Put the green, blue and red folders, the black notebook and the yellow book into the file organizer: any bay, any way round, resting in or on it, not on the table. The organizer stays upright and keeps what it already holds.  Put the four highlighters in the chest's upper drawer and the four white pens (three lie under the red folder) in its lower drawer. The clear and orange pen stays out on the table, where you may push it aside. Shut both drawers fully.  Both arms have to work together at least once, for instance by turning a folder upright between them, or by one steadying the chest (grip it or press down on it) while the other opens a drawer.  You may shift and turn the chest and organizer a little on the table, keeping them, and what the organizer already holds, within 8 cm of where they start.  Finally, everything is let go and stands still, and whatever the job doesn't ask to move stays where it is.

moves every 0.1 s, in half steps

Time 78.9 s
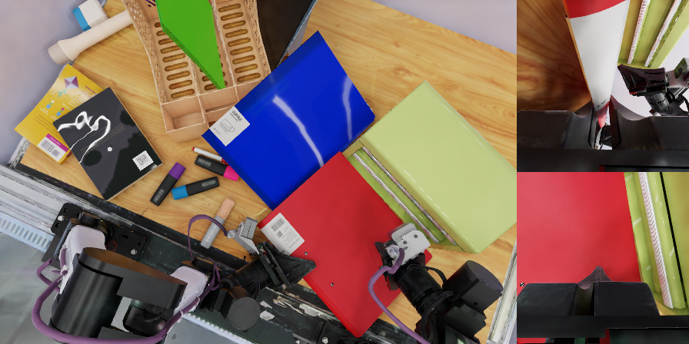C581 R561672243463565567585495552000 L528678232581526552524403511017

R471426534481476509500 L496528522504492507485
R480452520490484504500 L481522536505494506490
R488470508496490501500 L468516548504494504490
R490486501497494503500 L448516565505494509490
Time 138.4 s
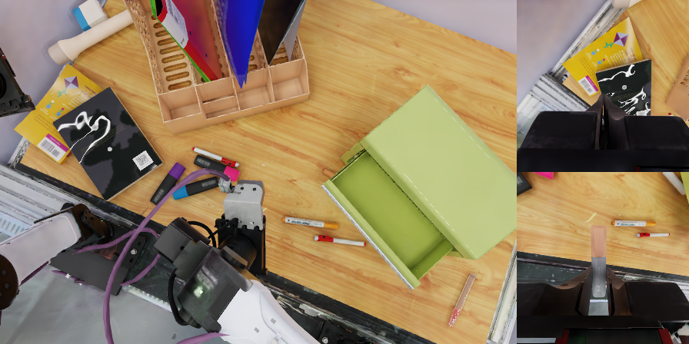C581 R502658239526590535596474497023 L390650306484590540593500538000

R659388462460414464490
R657390475465410467490
R658390485469406468490
R648398518487404479490
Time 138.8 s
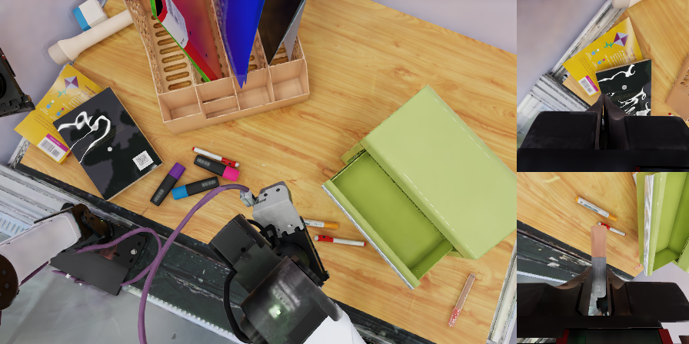C581 R525644235525593527586466538023 L390650306484590540593500538000

R636404547500404492490
R611424607532410509490
R584434658559416527490
R560456690577434538490
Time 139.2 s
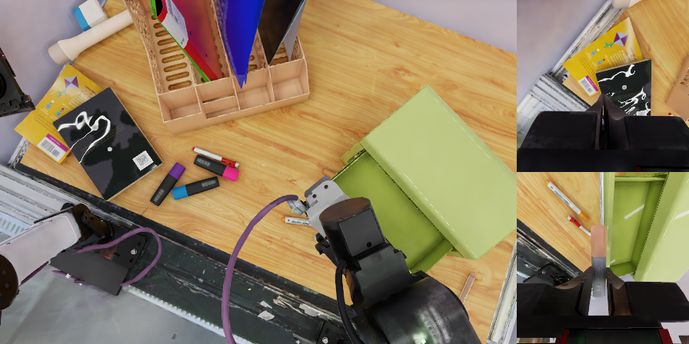C581 R546637245508592538572469562023 L390650306484590540593500538000

R542464706588448545490
R528498676576466534490
R520522640564478523490
R509538591548488511490
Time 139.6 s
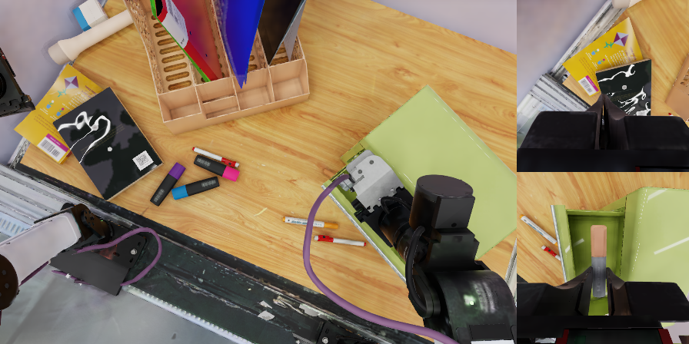C581 R554648262488583555572469562023 L390650306484590540593500538000

R502546562534494505490
R503534546527498500490
R506520540523500498490
R505498536521502500490
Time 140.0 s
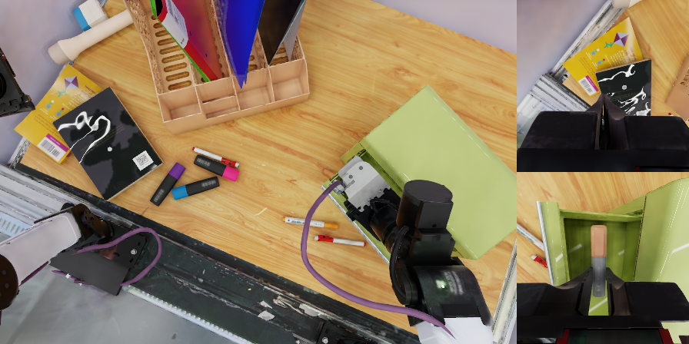C581 R554658264486579559570466563023 L390650306484590540593500538000

R502494523514502501490
R502492517508502500514
R501492513507502502507
R501490510507502502506
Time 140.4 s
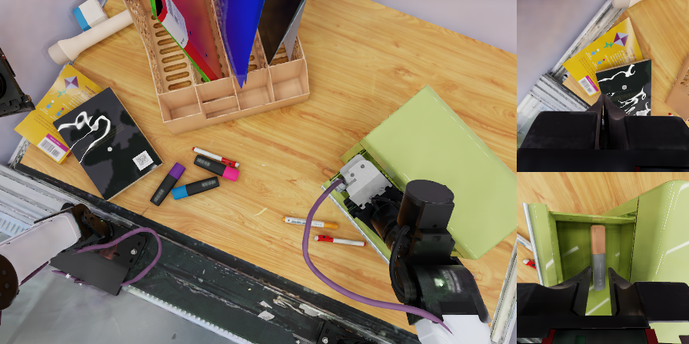C581 R555658266487578562570463561030 L390650306484590540593500538000

R496492504
R497490505
R497490505
R497490505
R497490505
R497490505
R497490505
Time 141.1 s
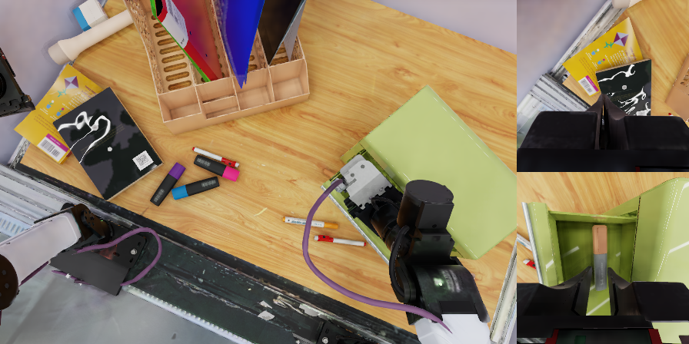C581 R555659266487578562570464561029 L390650306484590540593500538000

R497490505
R498490504
R498492504
R498494504
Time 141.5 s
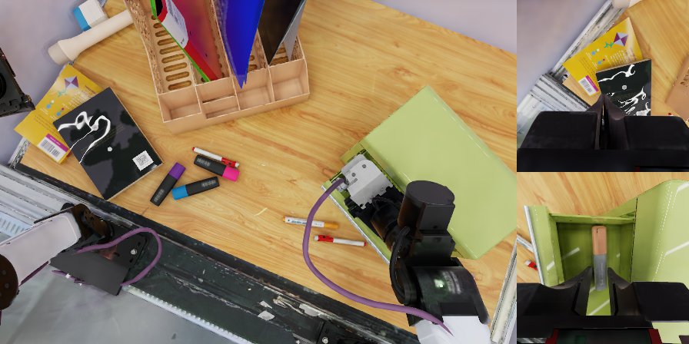C581 R555658266486577562571464560029 L390650306484590540593500538000

R500496503
R500496503
R500496503
R500496503
R500498503
R501498504
R500498503
R501498501
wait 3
R502480485492500500500
R503462470483500499500
R478424472479492500500
R453394480479482500500
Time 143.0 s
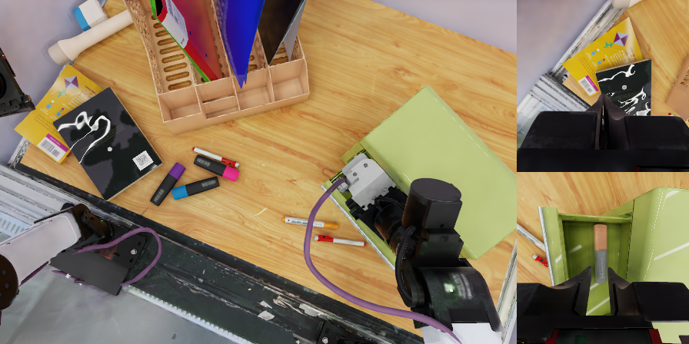C581 R553651265485579559570466563029 L390650306484590540593500538000

R401414497476464503505
R364460501467450502505
R343518495457440500508
R341540489453436499505
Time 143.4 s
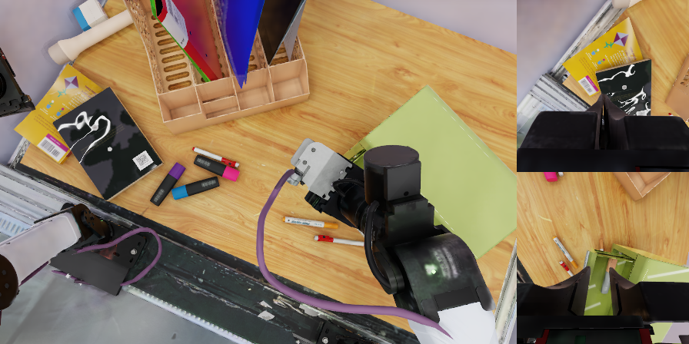C581 R530642268469584545551475582035 L390650306484590540593500538000

R347536494462434499507
R347528503469432501500
R350538503473428500506
R353550500473426500500
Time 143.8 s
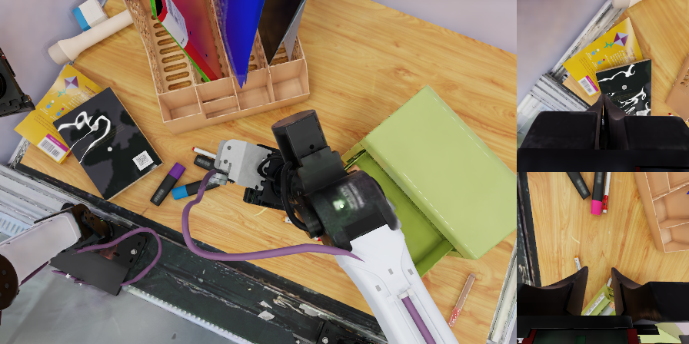C581 R505648270458589519519488597042 L390650306484590540593500538000

R360562496473428497506
R366564497476428497500
R387558496479438497505
R408550493480448496500
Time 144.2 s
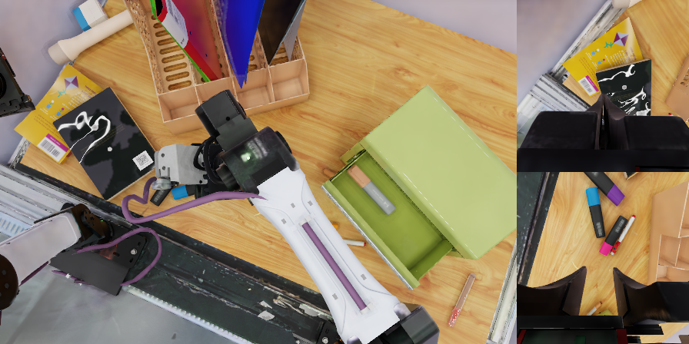C581 R482658273456590497485496599048 L390650306484590540593500538000

R431540497485462498500
R445530504489472499500
R470520497490482498500
R492514491490488498500
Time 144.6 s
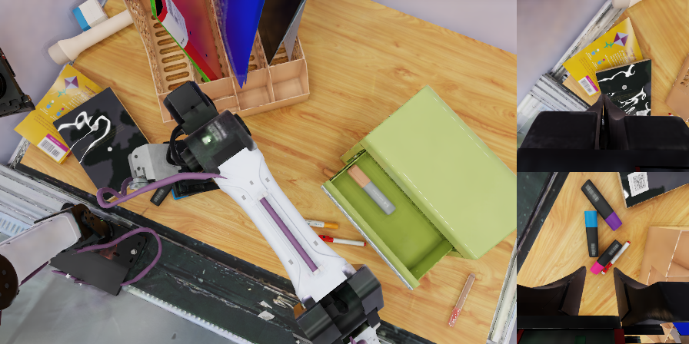C581 R471662275456589490472497596048 L390650306484590540593500538000

R508508485490494495500
R511504488492496497500
R508504491492498497500
R506504492492498497500
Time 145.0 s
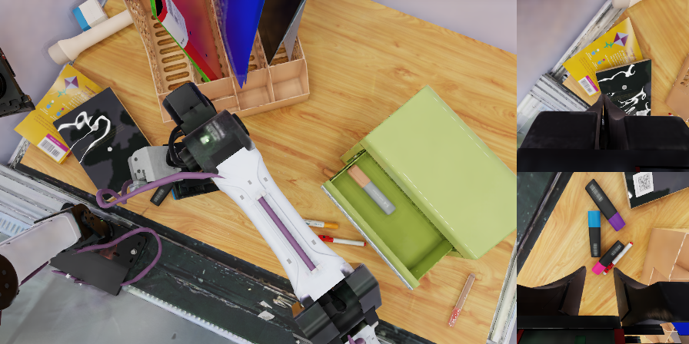C581 R472662274457589488470499595048 L390650306484590540593500538000

R506504492493498498500
R507508493493498498500
R507508493
R503506497
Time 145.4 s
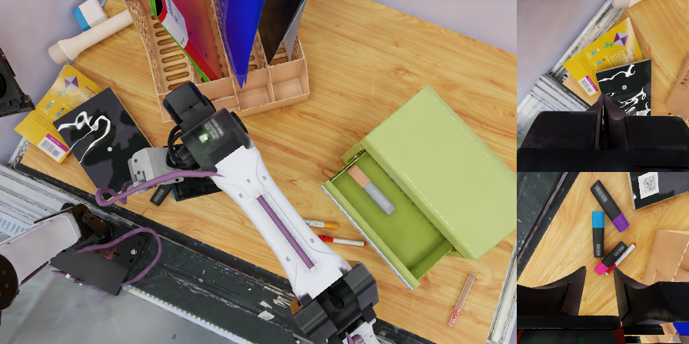C581 R472663273458589485469502595048 L390650306484590540593500538000

R500504500
hold
hold
R498496504
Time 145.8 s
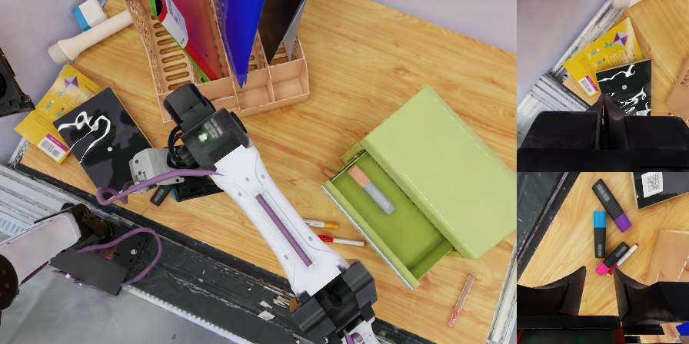C581 R472663272458589484469503595048 L390650306484590540593500538000

R498496504
R498496504
R498496504
R499498501
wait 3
R484518506505502503500
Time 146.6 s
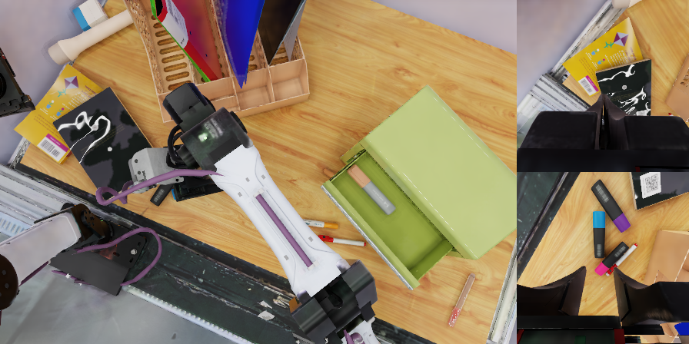C581 R472663273458589484469502595048 L390650306484590540593500538000

R468538510508502506500
R460564501507502505500
R458576492505502503500
R461576486503502500500
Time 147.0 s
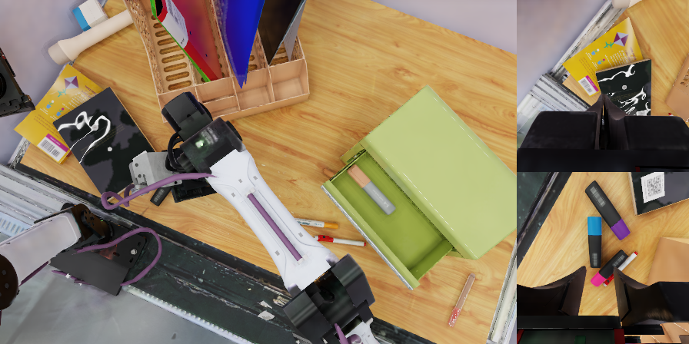C581 R468672273456589485468500595048 L390650306484590540593500538000

R472572487
R486562494500504497500
R500560497499504496500
R506552498498504494500
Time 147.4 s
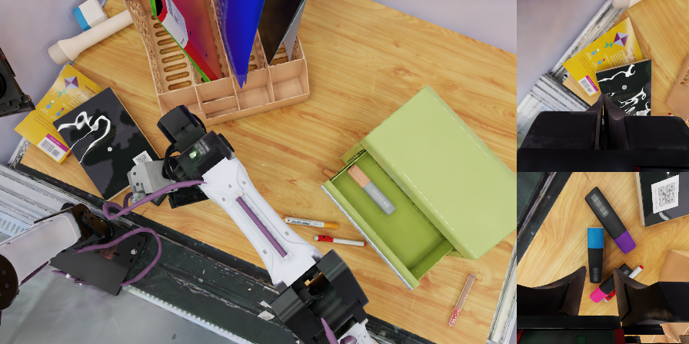C581 R465679271456588486467499594048 L390650306484590540593500538000

R509548492496504493500
R509540492496504493500
R509532492496504493500
R509526495498504494500
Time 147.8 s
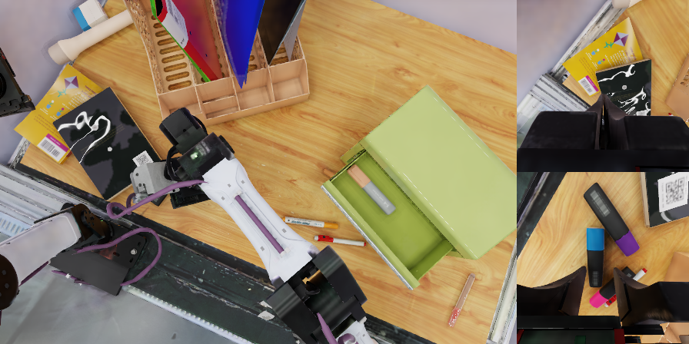C581 R465681271456588485467499594048 L390650306484590540593500538000

R509524492498504494500
R509524492498504494500
R509522492498504494500
R507516496498504494500
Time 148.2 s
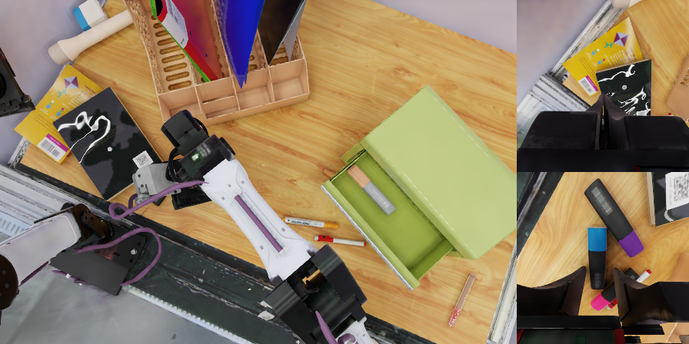C581 R466683270457589485468501595048 L390650306484590540593500538000

R504510499
R503506500
R503504500
hold
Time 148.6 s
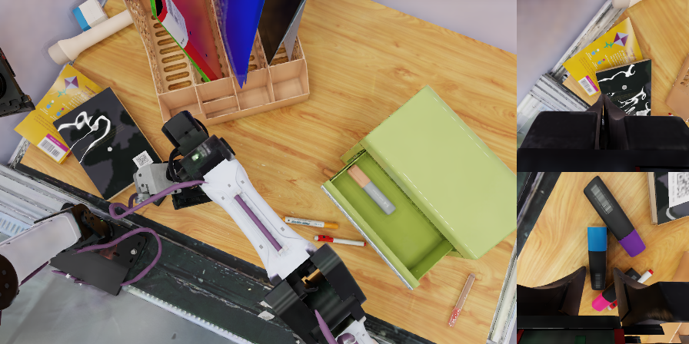C581 R466684270457589485469501595048 L390650306484590540593500538000

hold
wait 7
R503504500501500499460
R503504500501500499460
R503504497500500497462
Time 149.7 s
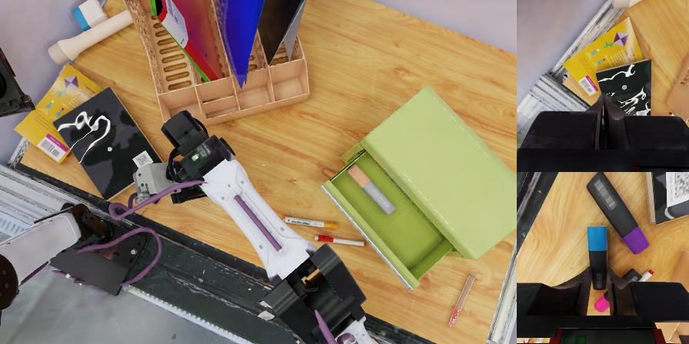C581 R466684271457589486469501595027 L390650306484590540593500538000

R503502495499498499474
R503502495499500499474
R502502496499500499474
R504502496
R503502497
R503502497
R503502497
R503502497
R503502497
R502502496
R503502497
R503502497
R503502497
R502502496
R502502496
R503502497
R511476488495500494490
R518448478489502491490
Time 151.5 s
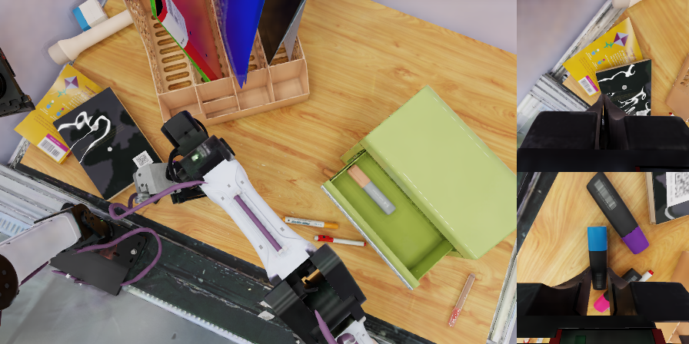C581 R467684270458590485469502595027 L390650306484590540593500538000

R538410477485516489490
R551374482483528493490
R578356497489546499490
R602336506494560502490
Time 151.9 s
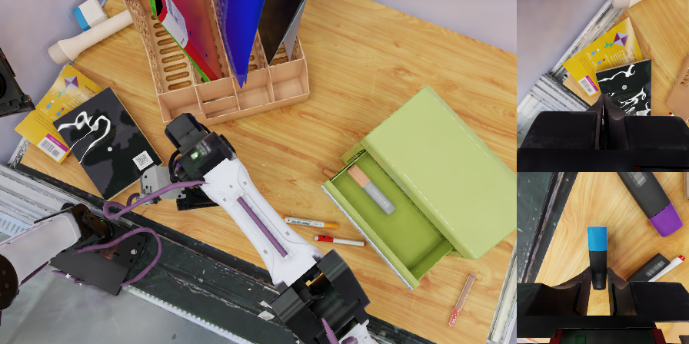C581 R475677263466591477481517597027 L390650306484590540593500538000

R631332509511564506490
R646346501521560505490
R650374479530550503490
R642388476541542504490
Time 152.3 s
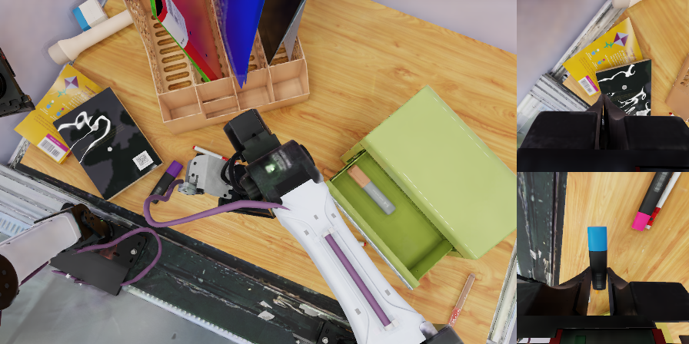C581 R500659258465593491510514599027 L390650306484590540593500538000

R643402474548540503490
R647404479554540500490
R653410492554544497490
R656416498553548496490
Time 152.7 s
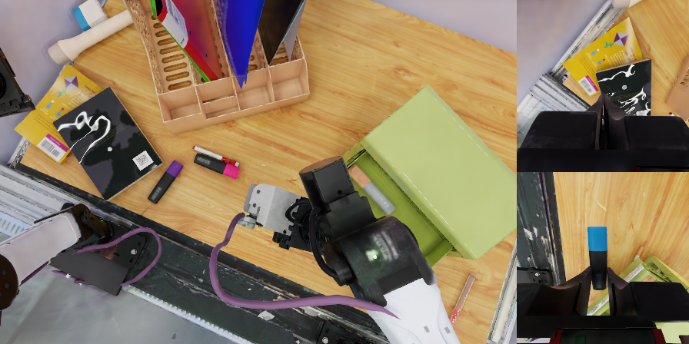C581 R525648249469594515529495595027 L390650306484590540593500538000

R661424509551554494490
R664432512549558491490
R666430524551560492490
R668428532553560490490
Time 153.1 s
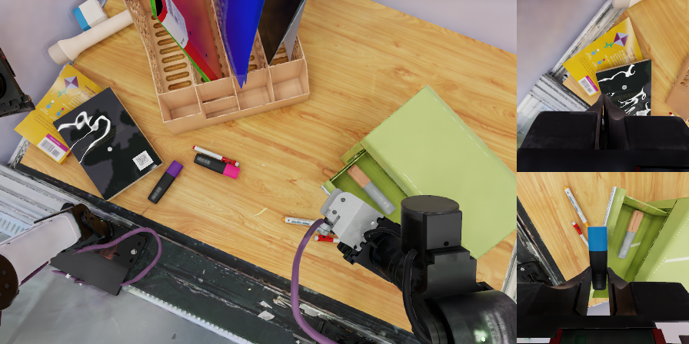C581 R551641246483591539558477578027 L390650306484590540593500538000

R639460539549548491490
R611492543546536491490
R560532537534516493490
R529548538527504494490
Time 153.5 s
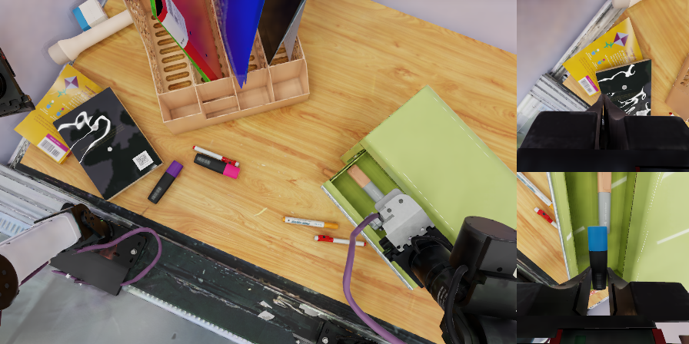C581 R566648245495588548572470563027 L390650306484590540593500538000

R513534539526498496490
R511520539526498496490
R511492539526498496490
R508480530520498498490
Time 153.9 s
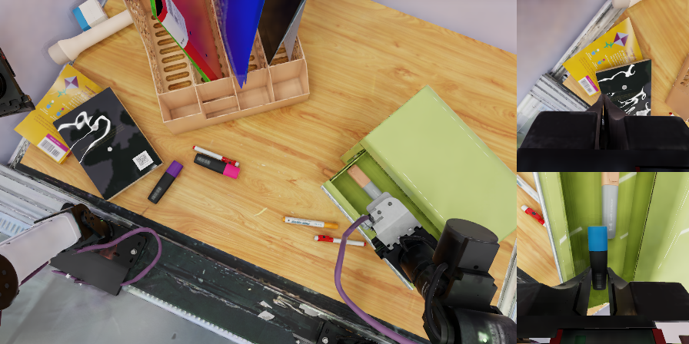C581 R567656246496587550571467562027 L390650306484590540593500538000

R504478523516500499514
R505478520514500501507
R505480520514500501506
R499484514511498503500
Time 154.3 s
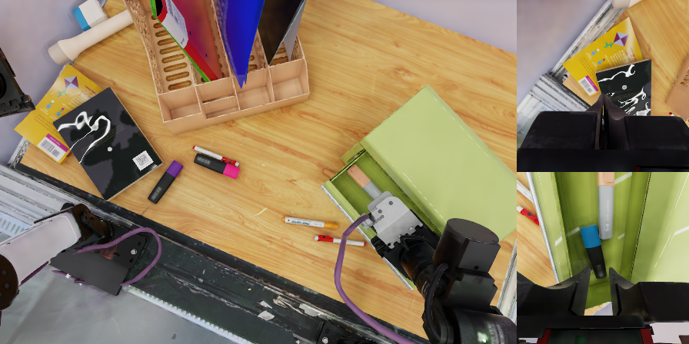C581 R568655247498586551570465562033 L390650306484590540593500538000

R499482514511498503500
R498482515511498503500
R499482514511498503500
R499482514511498503500
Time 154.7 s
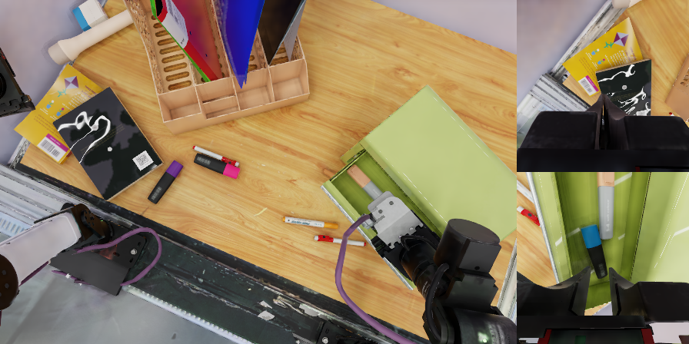C581 R568655247497586552571465561033 L390650306484590540593500538000

R499482514510498502500
R499484514508498500500
R501488513507500499500
R502488511506500498500
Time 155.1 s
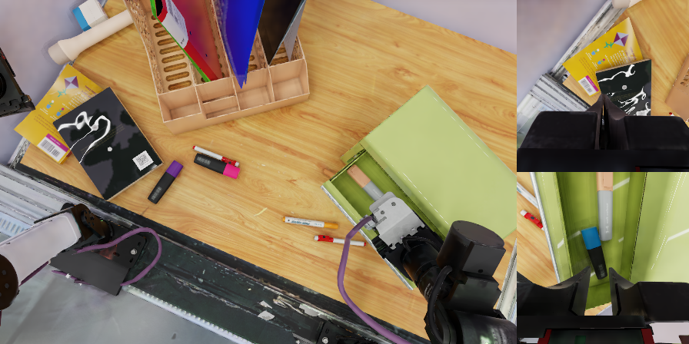C581 R567654247495584554571465561033 L390650306484590540593500538000

R504490510
R504492507
R502492506
R501494504
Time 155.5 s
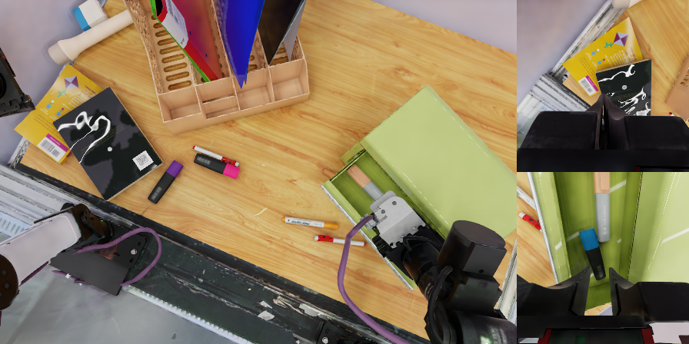C581 R567654248495584555571464561033 L390650306484590540593500538000

R503494503
R503494503
R503494503
R503494503
R503496503
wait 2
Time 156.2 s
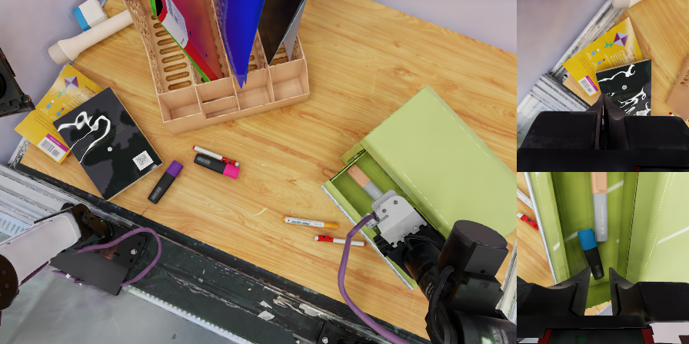C581 R568653248496583555571463560033 L390650306484590540593500538000

hold
R498480489494500502500
R496460474489502502500
R478424487491500505500
R460408501491498508500
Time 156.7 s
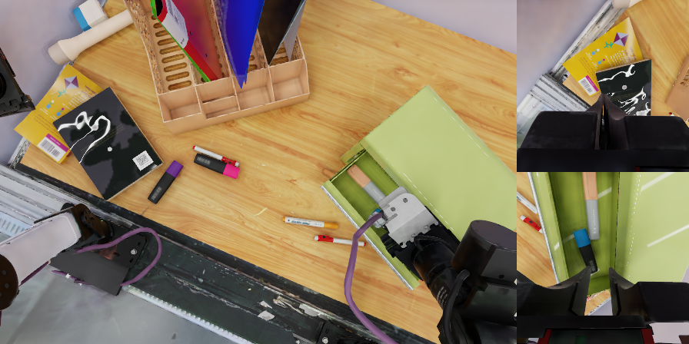C581 R567643250496582558571461559033 L390650306484590540593500538000

R414446523492490515500
R376492541492482518500
R350538540486476520500
R344546545486476520500
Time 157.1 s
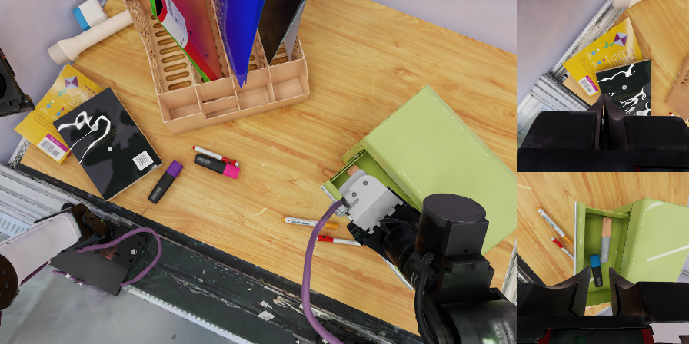C581 R548639256483583553563468571033 L390650306484590540593500538000

R348538555490478522500
R346526562497478524500
R345528563500478527505
R339532560500476530505
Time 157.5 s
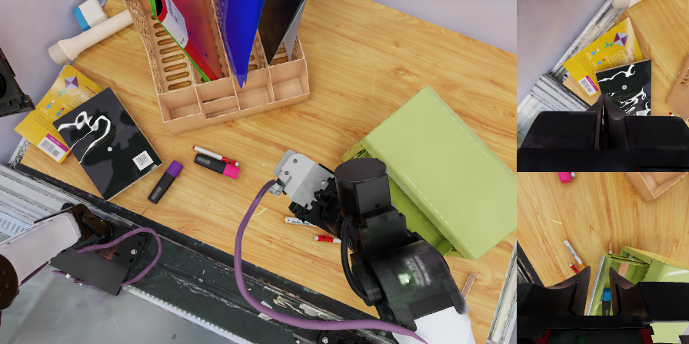C581 R525646265470583546554475581035 L390650306484590540593500538000

R338538559497474532506
R338540559497474532500
R344546553495476534500
R351548547497478532500
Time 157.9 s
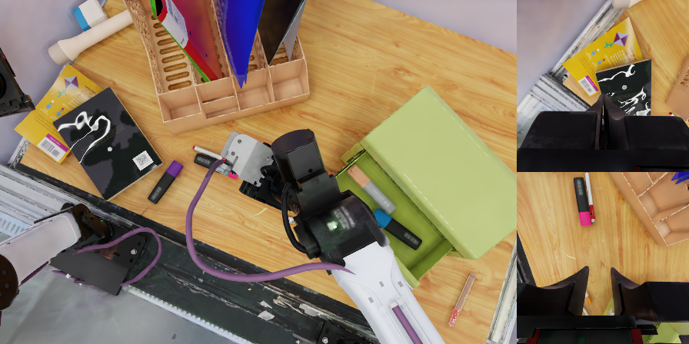C581 R503654274455581538545483588039 L390650306484590540593500538000

R373546538496482528500
R393540531496484525500
R415532522495488521500
R433530515493490517500
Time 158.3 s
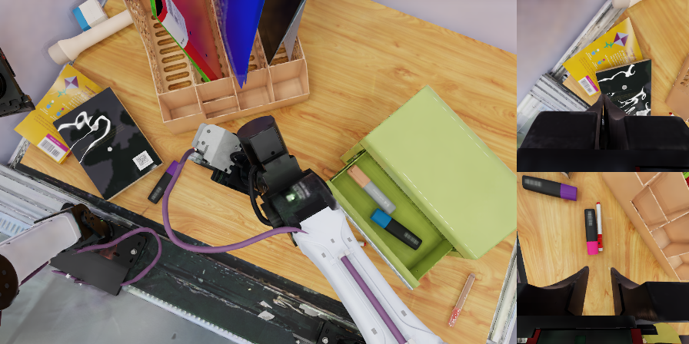C581 R489662279446577533539488591039 L390650306484590540593500538000

R453518504495494512500
R468510497495496510500
R481502493495496510500
R485500492497498508500
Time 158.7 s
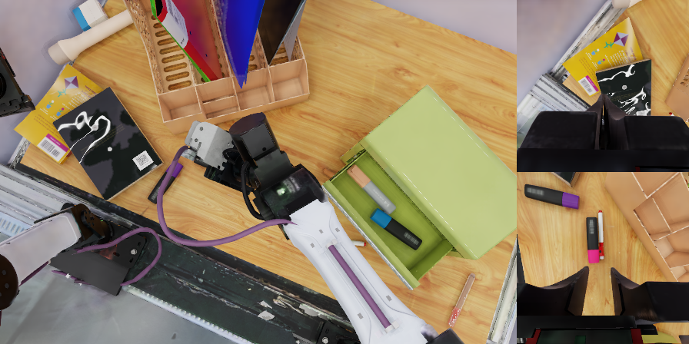C581 R486664280444576532538489592039 L390650306484590540593500538000

R485500492495498507500
R488502492495498507500
R489504491494498505500
R493504493
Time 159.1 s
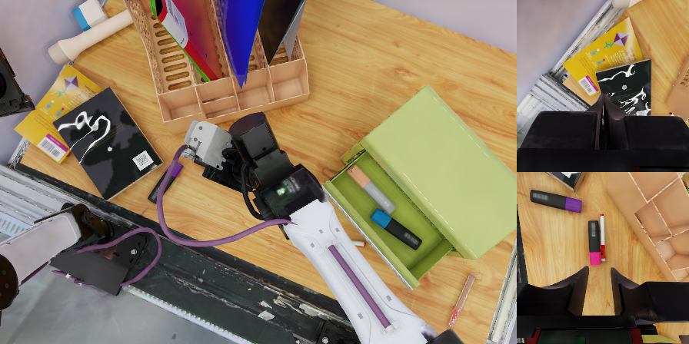C581 R485663280442575531538491592039 L390650306484590540593500538000

R496504493
R499506496
R500506497
R501506499
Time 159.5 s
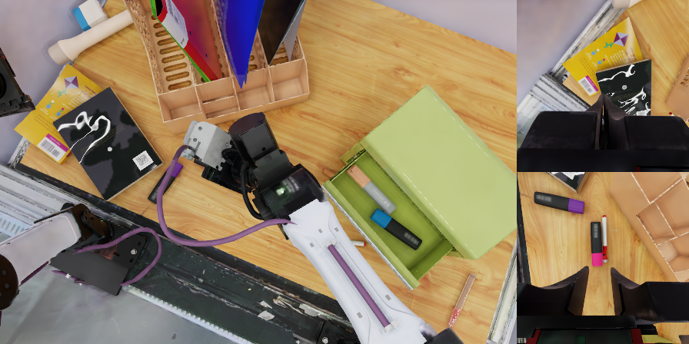C581 R484664280441575530538493592039 L390650306484590540593500538000

hold
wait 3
R512514495500496503500
R523528490500492506500
R541548483495492507500
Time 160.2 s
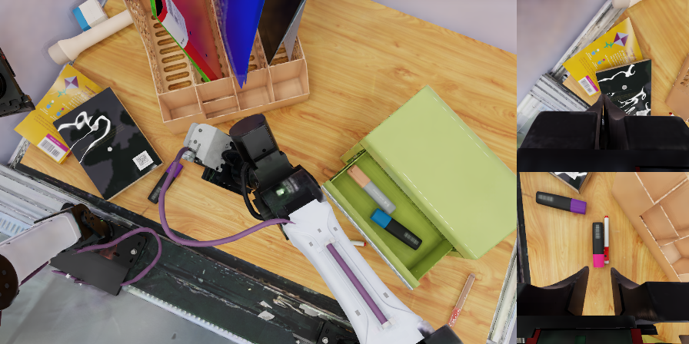C581 R484666278439574528536494593039 L390650306484590540593500538000

R555562475493492504500
R559560485493496504500
R552556489497498505500
R526550496498498504500
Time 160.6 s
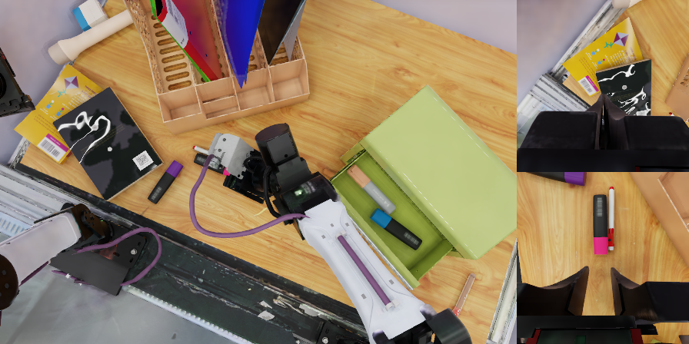C581 R492676275438575524536500593039 L390650306484590540593500538000

R506552500
R487544504499498499500
R481538503
R476524506
